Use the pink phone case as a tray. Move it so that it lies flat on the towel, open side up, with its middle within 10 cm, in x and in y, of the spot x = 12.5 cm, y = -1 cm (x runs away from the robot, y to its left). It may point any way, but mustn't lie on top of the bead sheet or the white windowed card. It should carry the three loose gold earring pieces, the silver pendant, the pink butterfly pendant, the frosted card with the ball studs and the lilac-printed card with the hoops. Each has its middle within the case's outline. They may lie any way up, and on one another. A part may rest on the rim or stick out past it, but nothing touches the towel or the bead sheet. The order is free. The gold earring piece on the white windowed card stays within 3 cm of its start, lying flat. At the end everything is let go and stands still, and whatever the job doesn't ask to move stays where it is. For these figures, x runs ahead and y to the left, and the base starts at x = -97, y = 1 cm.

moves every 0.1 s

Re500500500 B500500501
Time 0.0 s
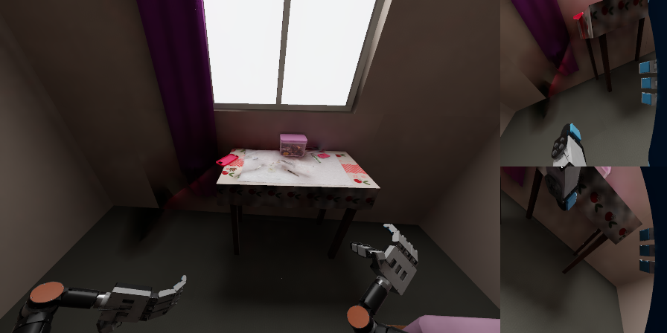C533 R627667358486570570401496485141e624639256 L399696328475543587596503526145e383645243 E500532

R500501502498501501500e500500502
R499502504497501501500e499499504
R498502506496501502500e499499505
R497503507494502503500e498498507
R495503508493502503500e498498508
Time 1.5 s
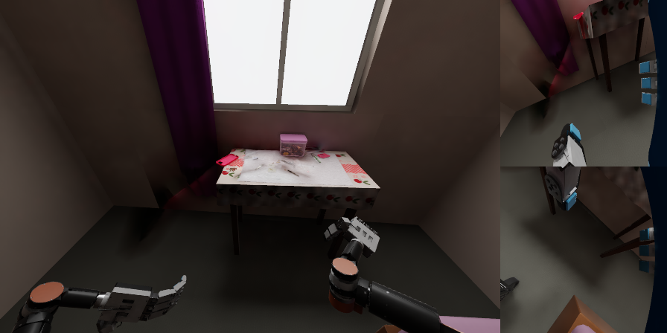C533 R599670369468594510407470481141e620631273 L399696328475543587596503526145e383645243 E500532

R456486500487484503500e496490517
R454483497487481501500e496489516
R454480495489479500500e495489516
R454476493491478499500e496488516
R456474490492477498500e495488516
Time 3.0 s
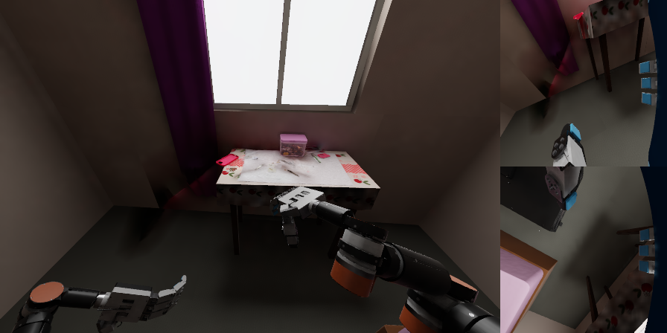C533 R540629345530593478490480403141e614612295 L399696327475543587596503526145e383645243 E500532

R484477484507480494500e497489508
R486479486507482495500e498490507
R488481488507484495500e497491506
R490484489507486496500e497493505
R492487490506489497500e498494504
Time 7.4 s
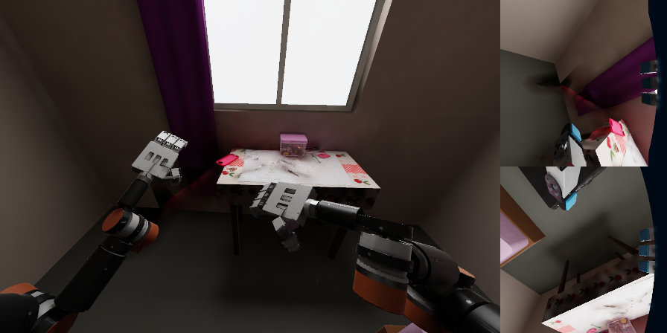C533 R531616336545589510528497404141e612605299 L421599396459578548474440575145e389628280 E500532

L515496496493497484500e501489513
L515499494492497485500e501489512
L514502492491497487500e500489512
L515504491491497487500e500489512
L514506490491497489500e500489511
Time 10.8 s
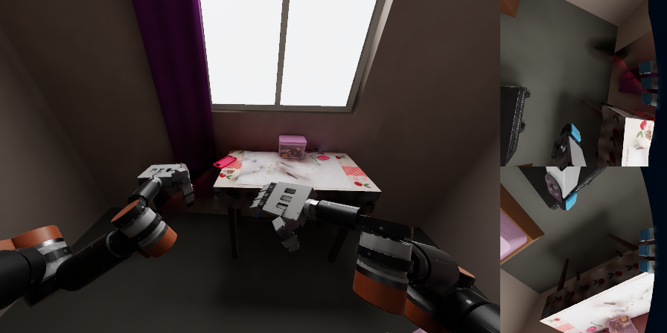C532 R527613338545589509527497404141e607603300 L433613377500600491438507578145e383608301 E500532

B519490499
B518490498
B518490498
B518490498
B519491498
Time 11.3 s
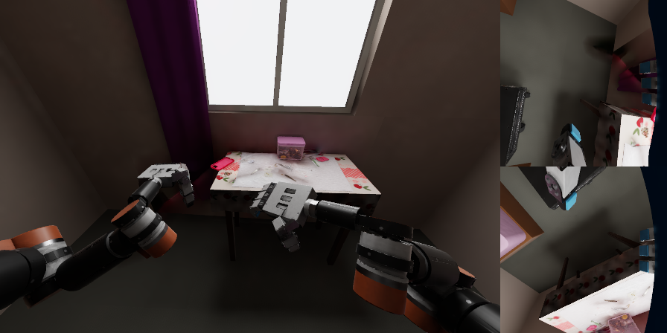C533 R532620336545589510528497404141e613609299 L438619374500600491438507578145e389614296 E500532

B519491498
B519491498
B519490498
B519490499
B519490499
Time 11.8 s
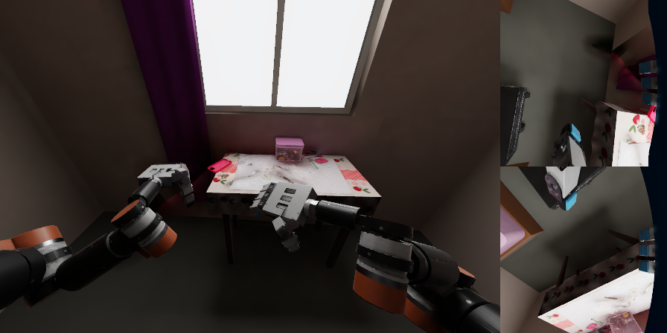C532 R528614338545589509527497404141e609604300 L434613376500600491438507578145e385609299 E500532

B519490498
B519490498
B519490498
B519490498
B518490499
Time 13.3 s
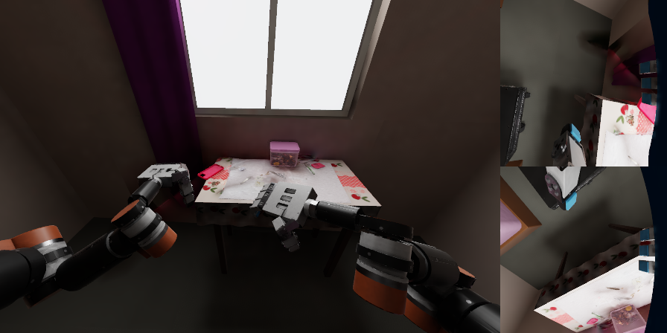C532 R525610340545589509527497404141e606600303 L431610379500600491438507578145e382605302 E500532

B519490498
B519490499
B519490499
B518490499
B518490498
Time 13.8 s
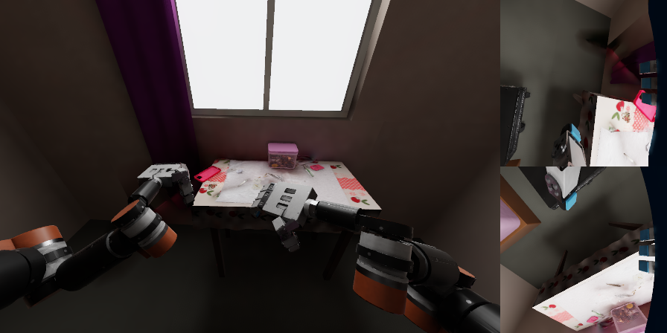C532 R527614337545589509527497404141e608604299 L433613375500600491438507578145e384608298 E500532

B518491498
B519491498
B519491498
B519490498
B519490498
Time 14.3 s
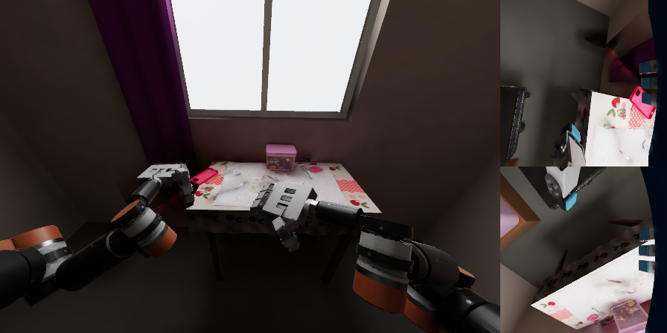C532 R531616338545589509526497404141e611606300 L437616377500600491439507579145e387611301 E500532

B519490499
B519490499
B519490498
B519490498
B519490498
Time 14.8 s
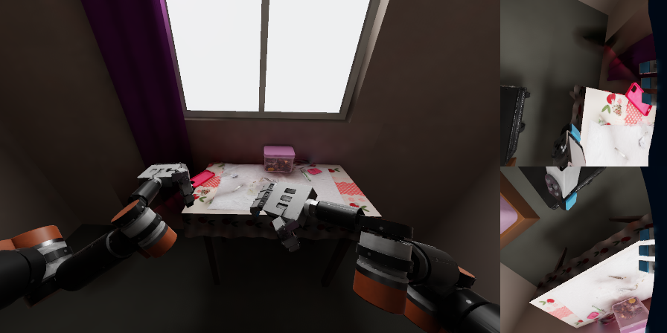C532 R528613340545589509527497404141e609603302 L434612379500600491438507578145e385607302 E500532

B519490498
B519491498
B518491498
B518491498
B518490499
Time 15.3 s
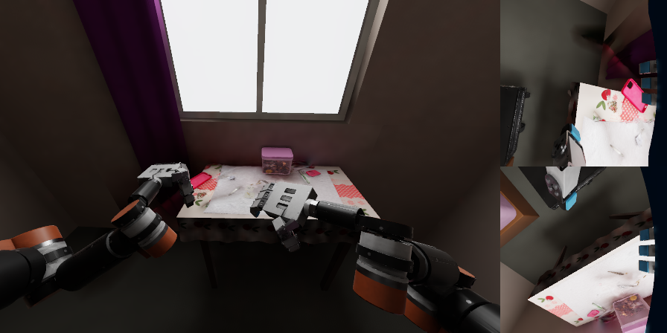C532 R525613337545589509526497403141e605602298 L431612377500600491439507579145e381607300 E500532

B519490499
B519490498
B519490498
B519490498
B519490498
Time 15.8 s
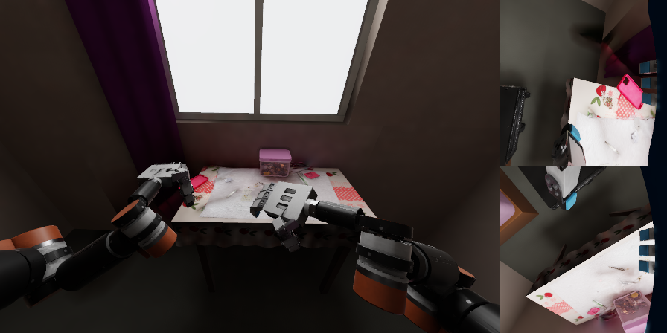C532 R528616337545589509527497404141e608606300 L433615376500600491438507578145e384610298 E500532

B519490498
B519490498
B519491499
B519491499
B519491499
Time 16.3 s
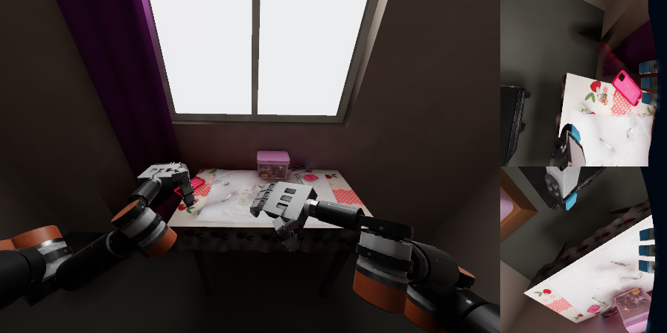C532 R528616337545589509527497404141e609605299 L434615376500600491438507578145e385610299 E500532

B518490498
B518490498
B518490498
B519490498
B519490498
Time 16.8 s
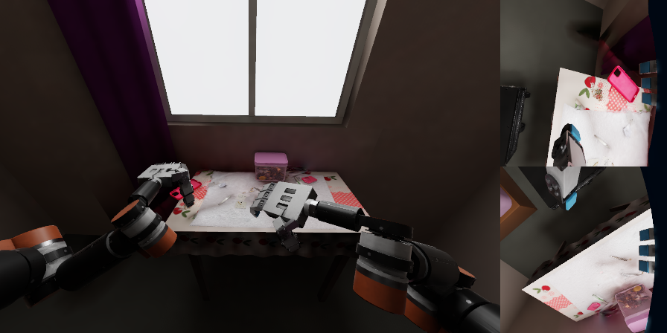C533 R526616336545589510528497404141e607606299 L432616374500600491437507578145e383611296 E500532

B519490498
B519490498
B519491499
B519491499
B519491498
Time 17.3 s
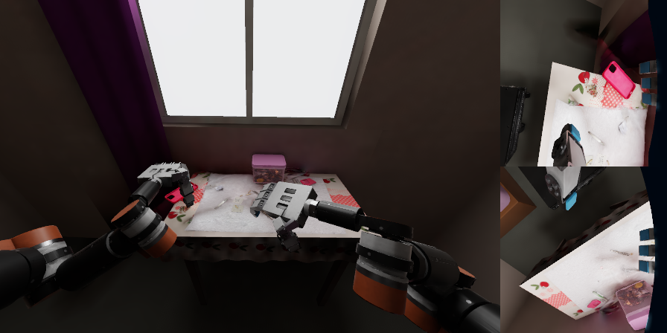C532 R529615335545589509527497404141e610605298 L435614374500600491438507578145e386609296 E500532

B519490498
B519490498
B519490498
B519490498
B519490498
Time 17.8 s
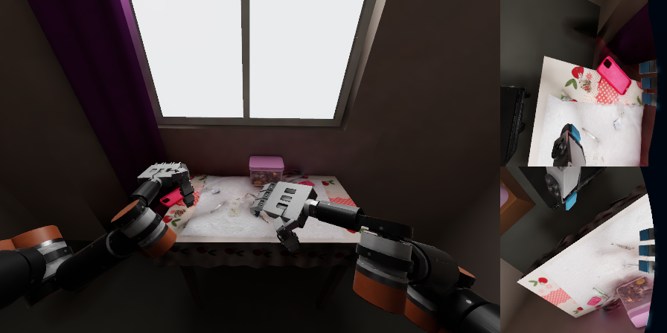C532 R525612340545589509527497404141e606601302 L431611378500600491438507578145e382606301 E500532

B519490499
B518490499
B518490498
B518491498
B519491498
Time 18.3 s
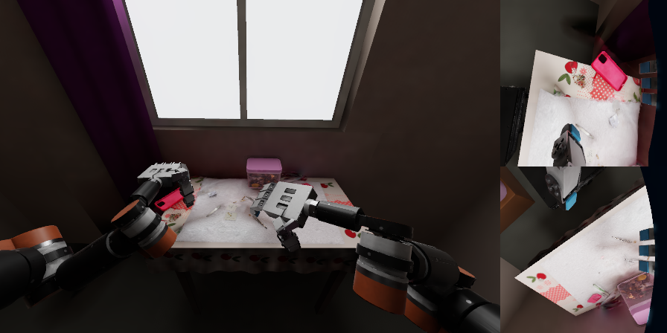C532 R533614341545589509527497404141e613604304 L438613380500600491438507578145e389608302 E500532

B519491498
B519490499
B519490499
B519490498
B519490498
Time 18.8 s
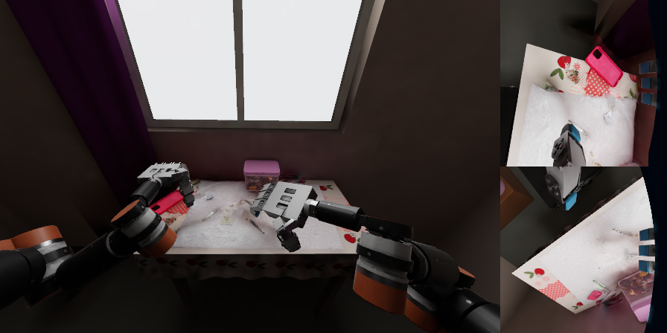C532 R526616335545589509527497404141e606606298 L431615374500600491438507578145e382610297 E500532

B519490498
B519490498
B519490498
B519491499
B519491499
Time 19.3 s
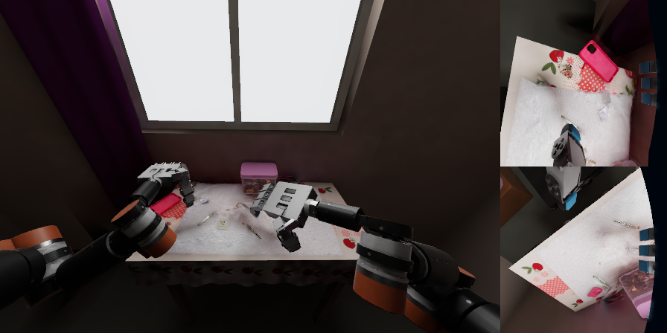C533 R526618336545589509527497404141e606608299 L432618375500600491438507578145e382613298 E500532

B519491498
B519490498
B514492499
B510494499
B505497499
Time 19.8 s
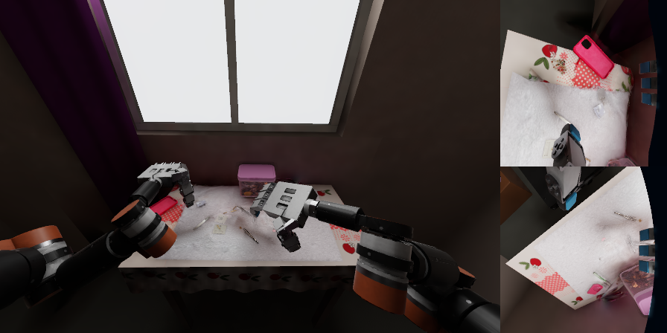C532 R524615334545589510528497404141e605605297 L430614372500600491438507578145e381609295 E501533

hold
hold
hold
E560570
E560570
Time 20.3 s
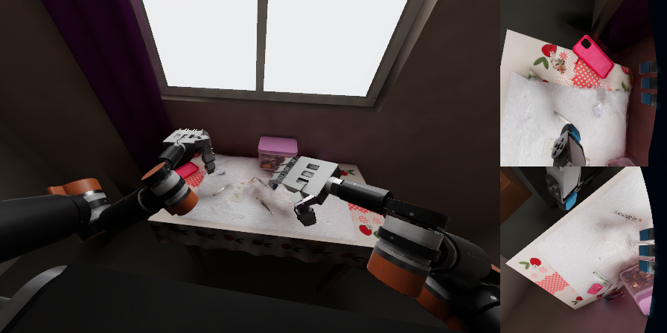C542 R539618330546589503514497401141e614607282 L451617381499600492449507586145e391612311 E508541

E521524
hold
hold
B503494496
B505490492
B506485489
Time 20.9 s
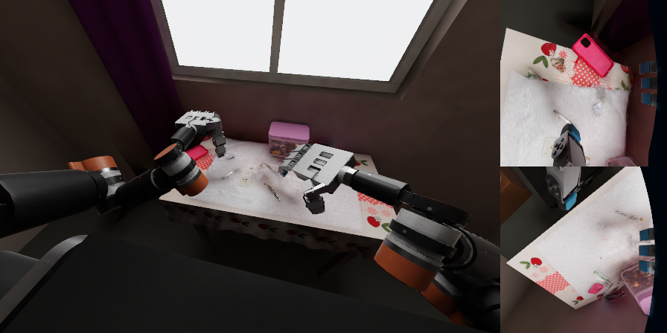C546 R547612327546589500506497400141e618602273 L463611384499600492456507589145e399607319 E512546

B507482487
B507481486
B507481486
B507481485
B506486489
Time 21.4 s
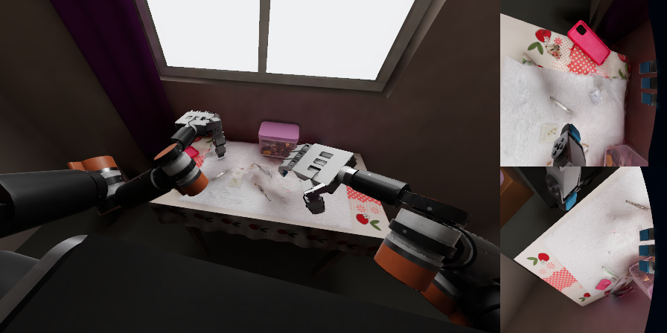C546 R548611328546589500506497400141e619601274 L464610385499600492456507589145e399605320 E512546

B504490492
B503495495
hold
hold
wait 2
L498501504501500501500e499501499
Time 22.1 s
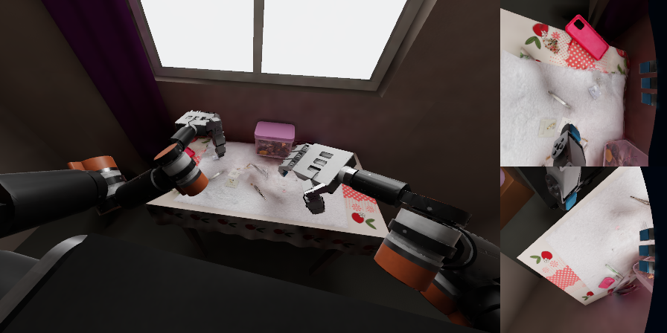C546 R547612328546589500506497400141e618602274 L463611386498600492456506590145e398606320 E512546

L494502516506501504500e495504498
L491503527511503509500e490507496
L488507530513504513500e488508495
L488509527513505515500e486508495
L491511520510506514500e488507495
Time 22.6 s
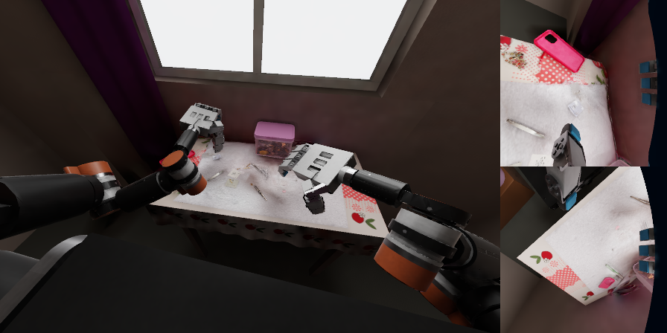C546 R544610328546589500506497400141e615600275 L455612400478596515465478591144e390608318 E512546

L495509512506504509500e492505497
L497504504502501503500e498501499
hold
hold
hold
hold
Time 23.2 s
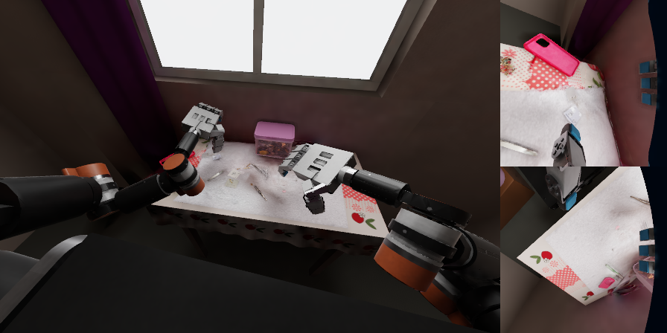C546 R544610328546589500506497400141e615600275 L454613402473595519468473591144e388609317 E512546

L500504500500500500472
L500508500500500500472
L500508500499500500505
L500507500499500500477
L500506501500500500476
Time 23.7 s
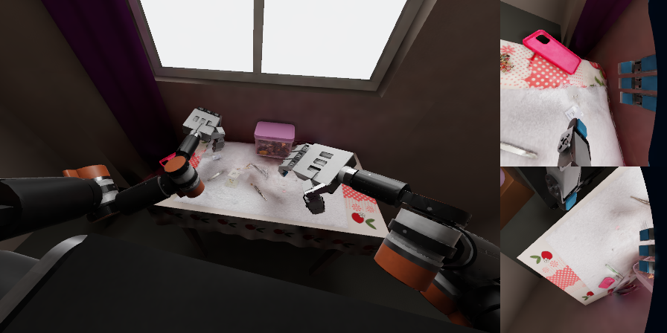C546 R544610328546589500506497400141e615600275 L454616402474595518468474591090e388610317 E512546

L500506500
L500505500
L500505500500500501476
L500505500500500501476
L501505500
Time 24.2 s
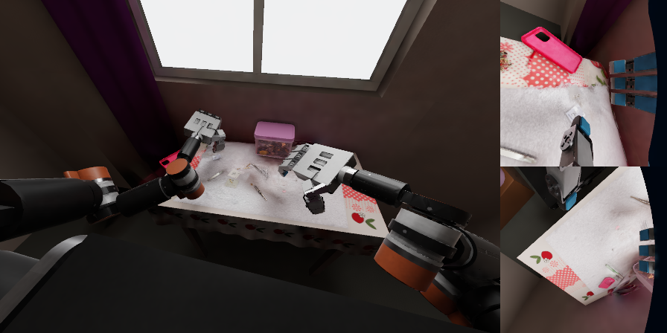C546 R544610328546589500506497400141e615600275 L454619402473594518468473591061e388611316 E512546

L500504500
L500503500
L500503500
L500503500
L500502500500500500476
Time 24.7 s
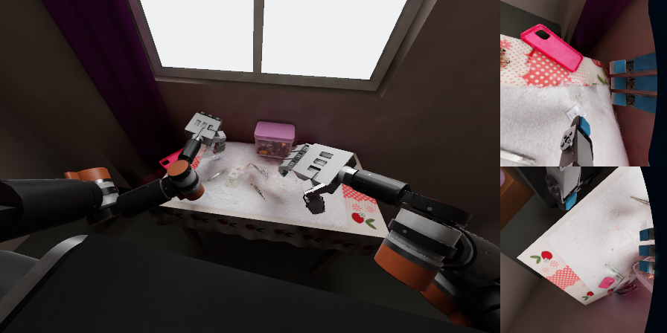C546 R544610328546589500506497400141e615600275 L454621402473594518468473591062e388611315 E512546

L500502500500500500476
L500503500500500500505
L500503500
L500503500
L500503500
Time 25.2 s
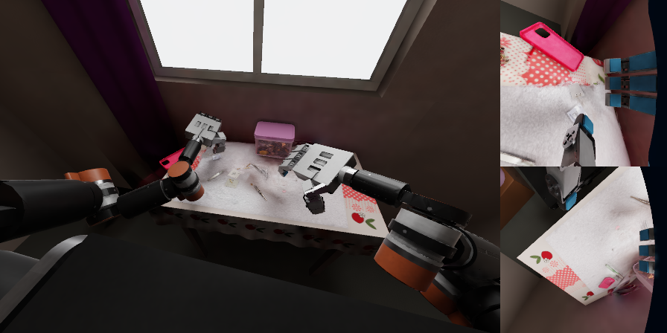C546 R544610328546589500506497400141e615600275 L454622402473594518468473591038e388612315 E512546

L500502500
L500502500
L500503500
L500503500
hold
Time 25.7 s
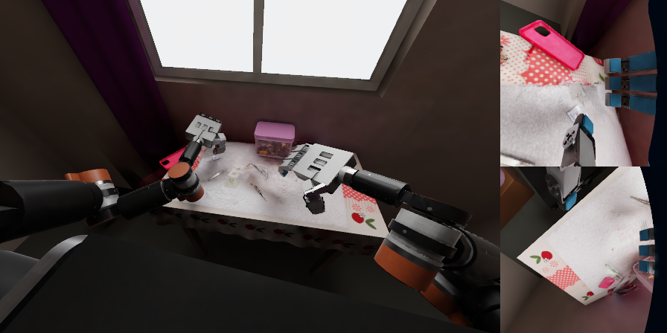C546 R544610328546589500506497400141e615600275 L454623402473594518468473591038e388612315 E512546

hold
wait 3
L501503500
L501506500
L501506500500501500500
L500505500
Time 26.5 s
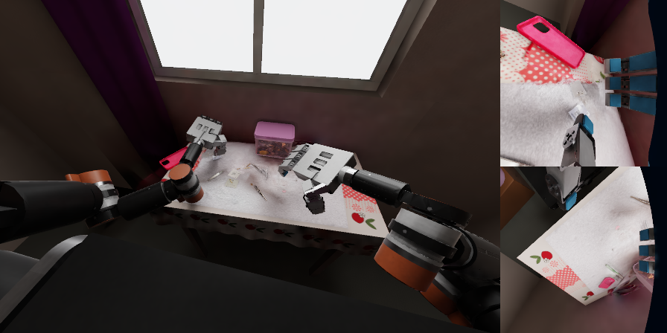C546 R544610328546589500506497400141e615600275 L455625402473595519469473591038e387613314 E512546

L500504500
L501504500500501500500
L500504500
L499504500
L500503500500501500500
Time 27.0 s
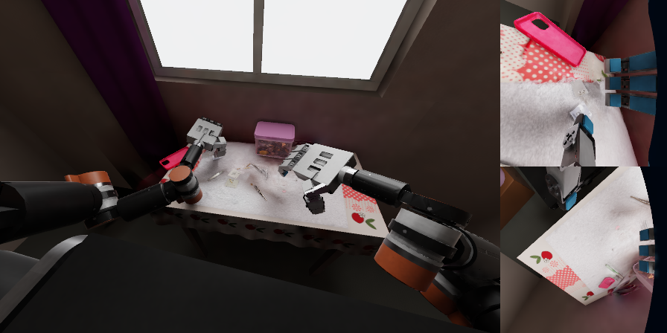C546 R544610328546589500506497400141e615600275 L455627402473595519470473592038e386613314 E512546

L501503500
L500503500
L500503500
L500502500
L501502500500501500500
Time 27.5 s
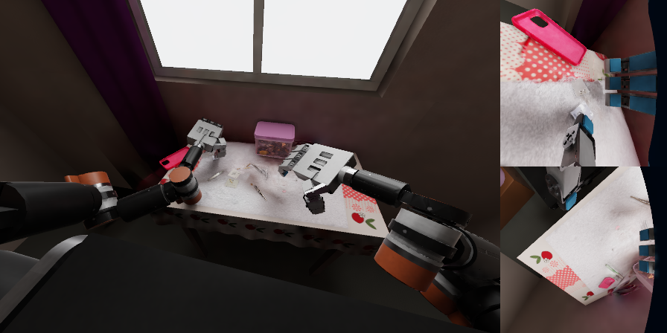C546 R544610328546589500506497400141e615600275 L455628402474595519471473592038e386614313 E512546

L501503500
L500503500
L500502500
L500502500
L500503500500501500500
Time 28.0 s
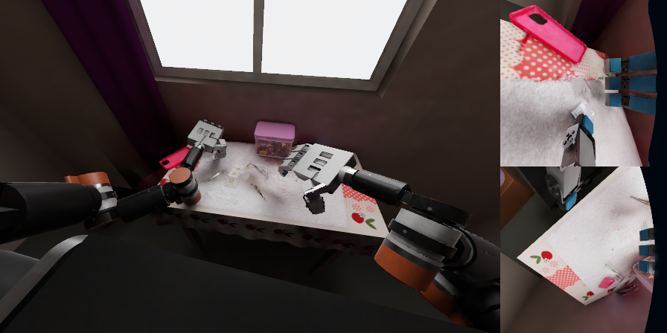C546 R544610328546589500506497400141e615600275 L455630402474595520472473592038e386614313 E512546

L500502500
hold
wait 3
L500502500
L500503500
L500503500
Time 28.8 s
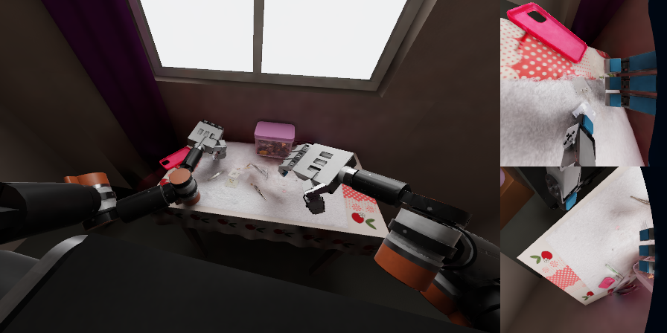C546 R544610328546589500506497400141e615600275 L455631402474595520472473592038e385614313 E512546

L500502500
L500502499
L500502500
L500502500
L500502500
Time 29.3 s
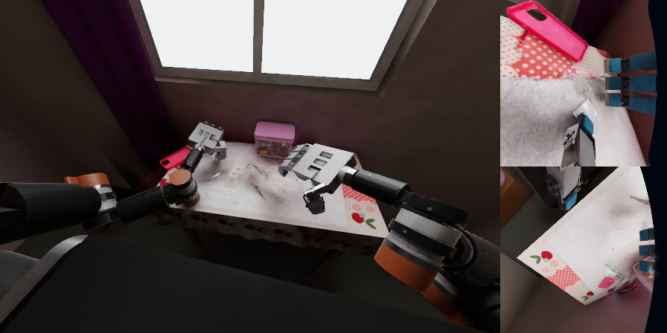C546 R544610328546589500506497400141e615600275 L455632402474595520472473592038e385615313 E512546

L500503500
L500502500
L500502500
L500503500
L500503500
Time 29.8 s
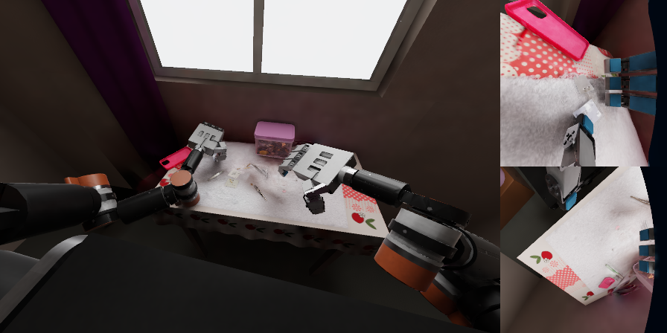C546 R544610328546589500506497400141e615600275 L455633402474595520472473592038e385615312 E512546

L500502500
L500500500
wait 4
L500501500
L500501499
L501501498
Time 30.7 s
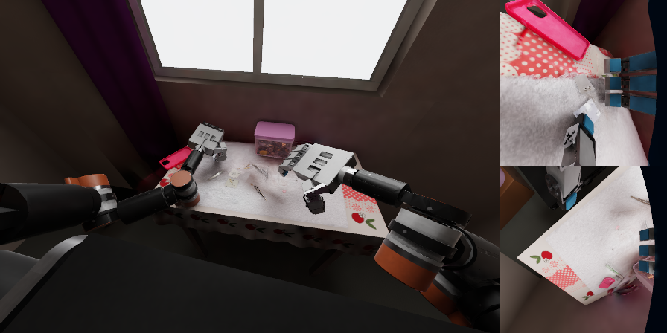C546 R544610328546589500506497400141e615600275 L455633402474595520472473592037e385615312 E512546

hold
L501501499
L501501498
L500501498
L500501498
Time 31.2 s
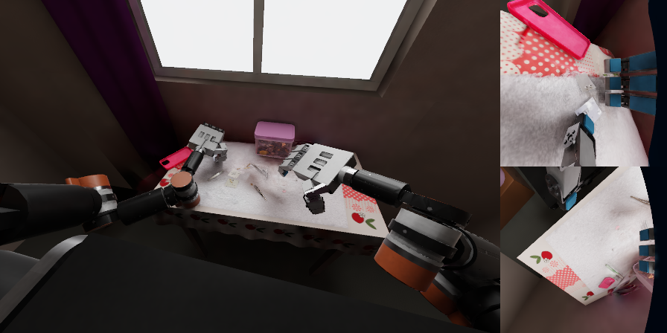C546 R544610328546589500506497400141e615600275 L456633401474595520472473592037e385615312 E512546

L501501498
hold
L501501499
L501501498
L500501498
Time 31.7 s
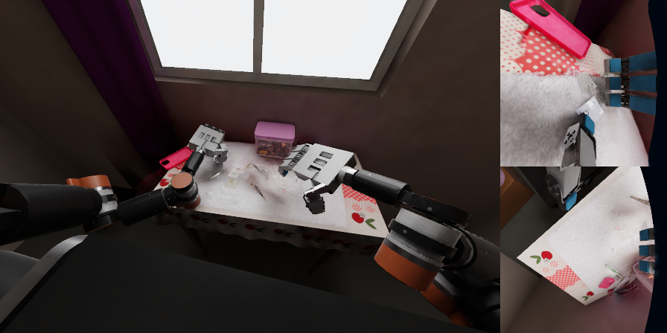C546 R544610328546589500506497400141e615600275 L456634401474594520472473592037e385616311 E512546

L500501498
L501502498
L501501499
hold
hold
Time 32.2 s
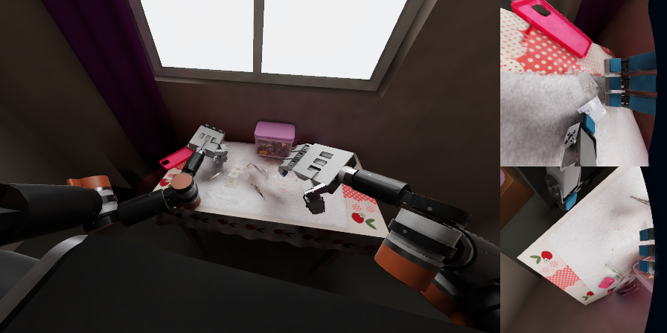C546 R544610328546589500506497400141e615600275 L456634400474594520472473592036e385616311 E512546

hold
hold
L500501499
L500501499
L501501499
L501501498
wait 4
L500501500
L500502499
